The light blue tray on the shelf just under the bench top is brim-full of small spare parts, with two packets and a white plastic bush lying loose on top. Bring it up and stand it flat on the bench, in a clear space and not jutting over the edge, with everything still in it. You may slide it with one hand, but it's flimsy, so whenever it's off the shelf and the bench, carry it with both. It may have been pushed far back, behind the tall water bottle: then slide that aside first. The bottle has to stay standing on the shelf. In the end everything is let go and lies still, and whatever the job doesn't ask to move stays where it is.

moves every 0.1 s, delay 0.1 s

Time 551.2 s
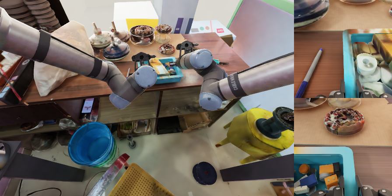C554 R546626405490566575599499514019 L490625379490566575599500513019

L499502502
L500501501
hold
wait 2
R499500499500500501519 L500501501500501500520
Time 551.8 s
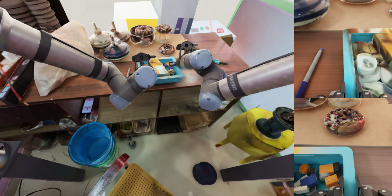C554 R546626405490565575599499514019 L490625379490566575599500513019

R499500499500500501519 L500501501500501500519
R499500499500500501519 L500501501500501500520
R499500499500500501519 L500501501500500500520
R499500499500500501518 L499501501500500500511
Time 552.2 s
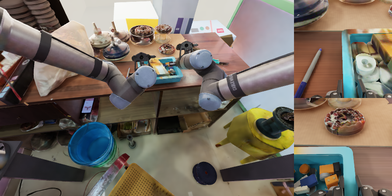C554 R546626405490565575599499514026 L491625379491566575599500512033

R500499500500500500505 L498502501
R500494498 L499496499
R500488496 L499490497
R500488496 L499489496
